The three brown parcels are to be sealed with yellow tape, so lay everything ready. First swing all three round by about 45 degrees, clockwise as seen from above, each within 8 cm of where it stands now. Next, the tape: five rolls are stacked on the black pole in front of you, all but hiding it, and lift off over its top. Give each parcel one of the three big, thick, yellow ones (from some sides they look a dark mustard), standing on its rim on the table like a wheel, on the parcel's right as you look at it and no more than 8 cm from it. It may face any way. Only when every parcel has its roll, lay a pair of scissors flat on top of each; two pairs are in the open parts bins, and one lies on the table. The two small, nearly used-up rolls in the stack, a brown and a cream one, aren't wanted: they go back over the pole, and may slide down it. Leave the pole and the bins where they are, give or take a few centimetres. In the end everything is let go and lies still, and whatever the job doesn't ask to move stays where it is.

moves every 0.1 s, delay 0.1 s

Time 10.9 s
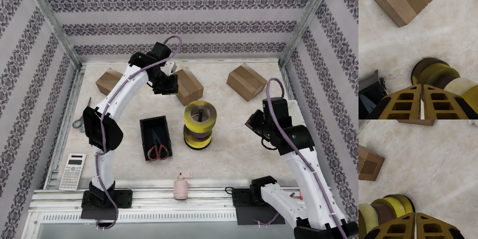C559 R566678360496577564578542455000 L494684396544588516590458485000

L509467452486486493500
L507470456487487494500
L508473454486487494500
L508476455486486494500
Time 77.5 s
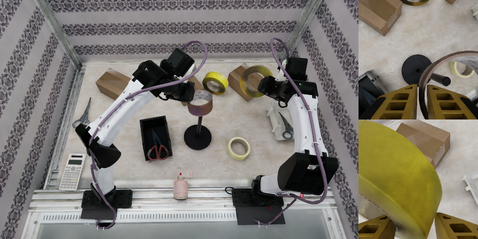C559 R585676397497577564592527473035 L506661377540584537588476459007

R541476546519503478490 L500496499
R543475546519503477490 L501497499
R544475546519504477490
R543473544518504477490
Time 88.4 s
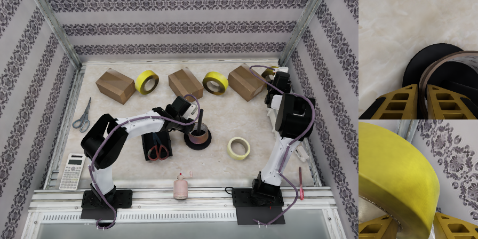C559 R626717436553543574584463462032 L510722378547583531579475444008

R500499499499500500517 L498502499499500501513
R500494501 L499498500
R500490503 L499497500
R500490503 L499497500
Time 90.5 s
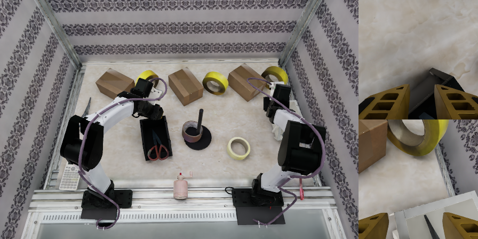C559 R609712405537564567592467480049 L471716391533589532588482457023

R472496471497490510500 L475484502506500499500
R468500462495489511500 L466486504506498499500
R474497472498490509500 L476484504506499498500
R474497472498490509500 L478484504506500498500
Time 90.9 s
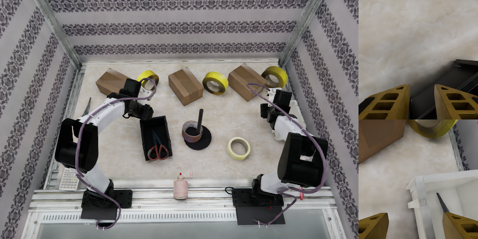C559 R603713396528570566596473488049 L459717392529589534591485461023

R473500469497490510500 L477485503506500499500
R469501462496489512500 L467486504505498499500
R474497472497490510500 L476485504505499499500
R474499471497491510500 L477486504505500499500
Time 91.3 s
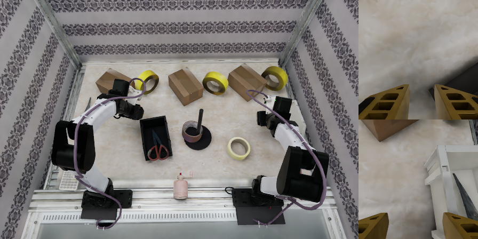C559 R597715386518575564598481495049 L448718393526590536593487465023

R473502467496491511500 L476487502505500499500
R470504459495490513500 L467489503505499500500
R476500469497491511500 L476487503505499500500
R475501469497491511500 L478486503505500500500
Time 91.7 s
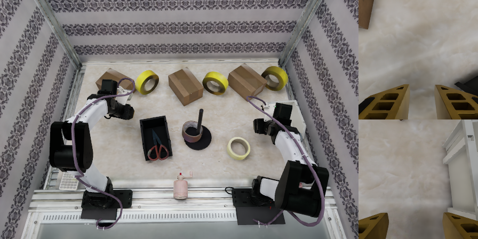C559 R591716377508579560599488502049 L437719394522590537595489470023

R472504465496491512500 L476488504505500500500
R468506458495490514500 L466489504505499500500
R474502468497492512500 L475489504505499500500
R473503467496492513500 L477491505504500500500
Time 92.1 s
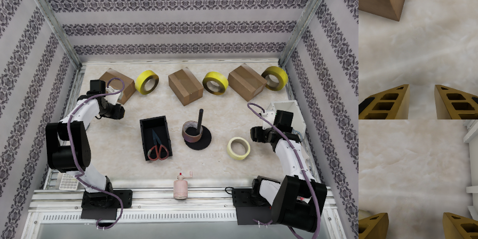C559 R586718368498583556600497508049 L425719394518590539596492474023

R471505464496491513500 L476493506503500500500
R468506457495490515500 L467495507503499500500
R473503467496491512500 L475494508
R479501479498493510500 L476492511504500500500
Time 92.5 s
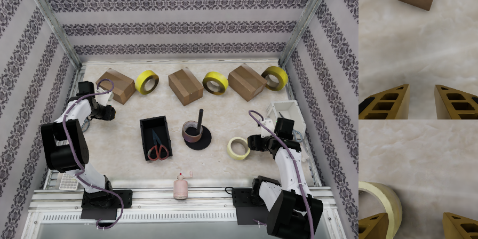C559 R580720358489585552599506512049 L414721393514591539598494479023

R484500488499495507500 L474488514505500500500
R487499492501496506500 L465489516505499501500
R489497494502497505500 L473488515505499501500
R489496496502497505500 L474489514504500501500
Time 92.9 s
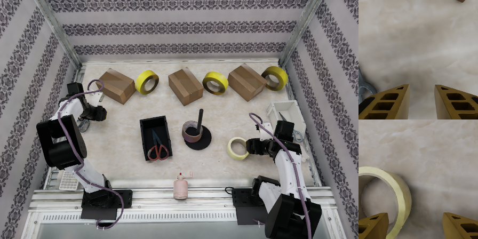C559 R578721355484586549598510515049 L404723394511592538598495483023

R492497497502497504500 L472490514504500501500
R494499498501498503500 L465490515504499501500
R497500499 L471490513504499501500
L478489513504500501500
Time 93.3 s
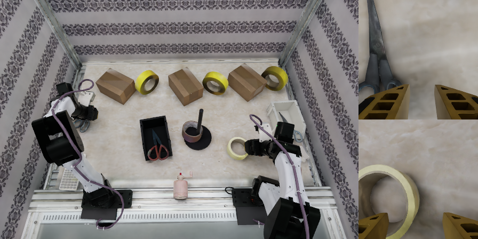C559 R576720354480584550598513517049 L393724395508592538599497487023

L483489513504501501500
L482489514504500501500
L483489512504500500500
L486489512504500500500
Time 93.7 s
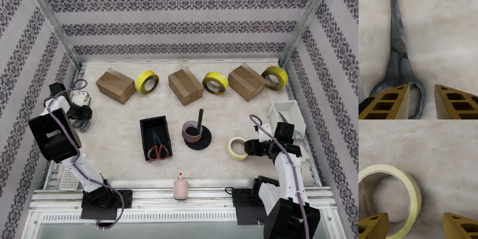C559 R576720354479584550597514518049 L386725395506592538599498489023

L489488512504500500500
L491488512504501500500
L492488512504501500500
L491489512504501500500
